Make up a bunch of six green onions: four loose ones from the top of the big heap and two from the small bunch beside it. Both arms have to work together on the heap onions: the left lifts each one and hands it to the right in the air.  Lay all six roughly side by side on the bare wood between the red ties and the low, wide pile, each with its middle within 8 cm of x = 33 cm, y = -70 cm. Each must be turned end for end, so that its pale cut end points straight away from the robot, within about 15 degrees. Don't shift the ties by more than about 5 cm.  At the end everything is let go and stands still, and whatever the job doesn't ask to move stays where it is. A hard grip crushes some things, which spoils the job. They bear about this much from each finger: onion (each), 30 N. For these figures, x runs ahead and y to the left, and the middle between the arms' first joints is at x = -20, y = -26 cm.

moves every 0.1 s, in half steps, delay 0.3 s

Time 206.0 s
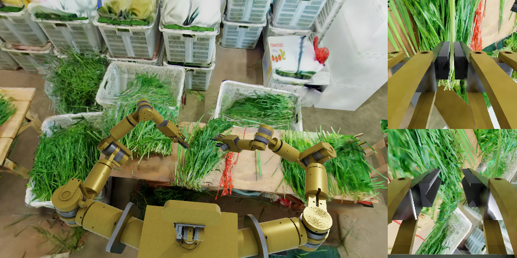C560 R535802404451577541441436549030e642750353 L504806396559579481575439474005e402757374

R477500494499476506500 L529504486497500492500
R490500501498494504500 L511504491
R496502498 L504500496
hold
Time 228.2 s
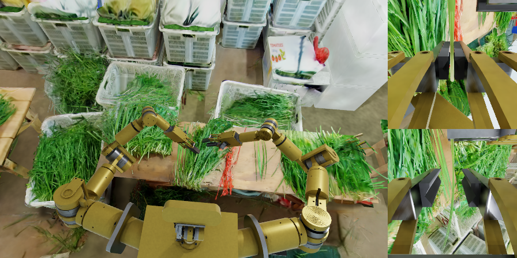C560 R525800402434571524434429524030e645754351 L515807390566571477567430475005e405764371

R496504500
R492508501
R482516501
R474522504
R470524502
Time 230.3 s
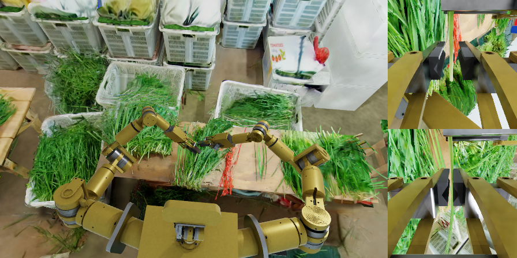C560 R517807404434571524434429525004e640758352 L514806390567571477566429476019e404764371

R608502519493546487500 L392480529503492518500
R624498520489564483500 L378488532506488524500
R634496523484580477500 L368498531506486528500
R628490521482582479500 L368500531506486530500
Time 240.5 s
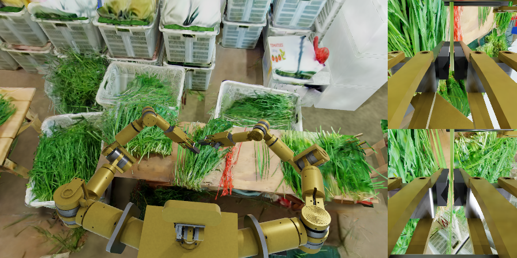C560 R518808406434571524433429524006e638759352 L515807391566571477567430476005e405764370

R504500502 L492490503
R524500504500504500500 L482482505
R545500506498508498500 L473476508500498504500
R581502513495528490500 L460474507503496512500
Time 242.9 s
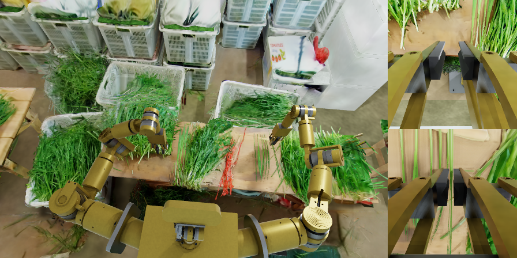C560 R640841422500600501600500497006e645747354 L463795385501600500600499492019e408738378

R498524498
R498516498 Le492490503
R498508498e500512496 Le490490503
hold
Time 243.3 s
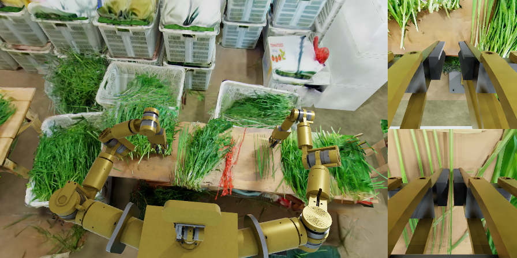C560 R640849422500600500600500491006e643750354 L463795385501600500600499492019e408738378

hold
hold
hold
R500500500500500500514
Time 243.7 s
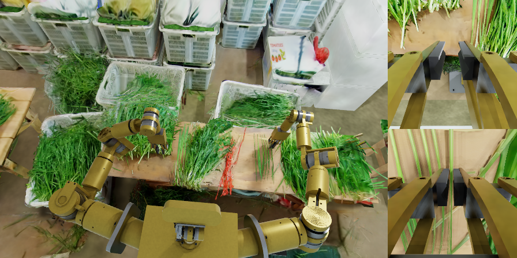C560 R640850421500600500600500491006e642751354 L463795385501600500600499492019e408737378

R502500500500500500510
R500492500500500500506
R500482500
R500454502
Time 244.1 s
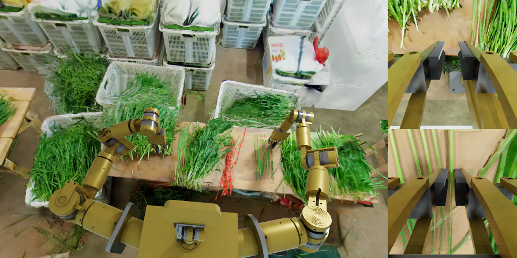C560 R640850421500600500600500491015e643750354 L463795385500600500600499492019e408737378

R502430502
R502418506502500500516
R502414506502500500516
R502416506502500500510
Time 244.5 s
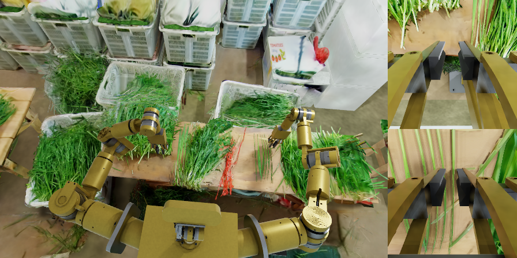C560 R639842421500600499600500492015e644748354 L463795385501600500600499492019e408737378

R502418506
R500444504
R500468504
R502488502
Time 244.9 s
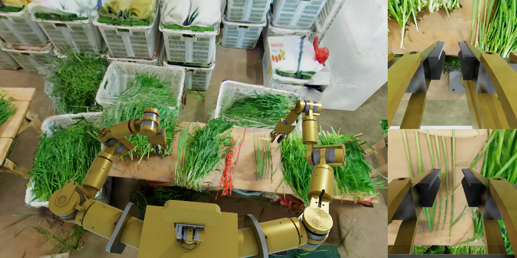C560 R639825421500600499600500492029e646742355 L463795385501600500600499492019e408737378

R500496502
hold
hold
hold
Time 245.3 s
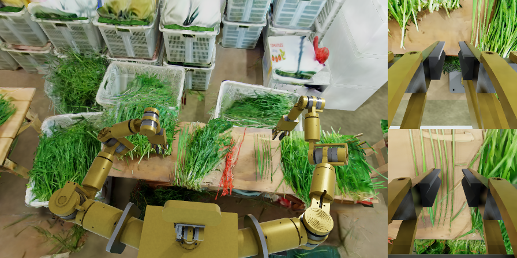C560 R639820421500600500600500492029e646739355 L463795385501600500600499492019e408737378

hold
hold
hold
hold
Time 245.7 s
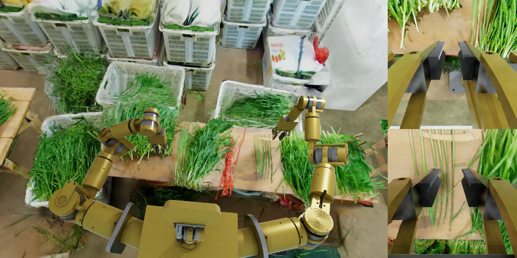C560 R639820421500600500600500492029e646738355 L463795385501600500600499492019e408737378

hold
hold
hold
hold
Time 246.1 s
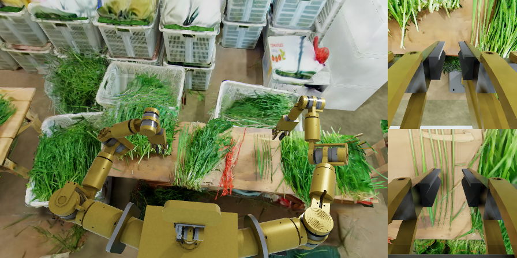C560 R639820421500600500600500492029e646738355 L463795385501600500600499492019e408737378

hold
hold
hold
hold
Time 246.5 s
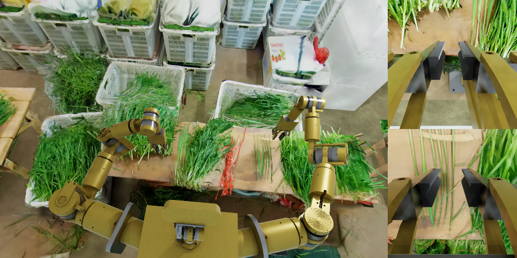C560 R639820421500600500600500492029e646738355 L463795385501600500600499492019e408737378

done
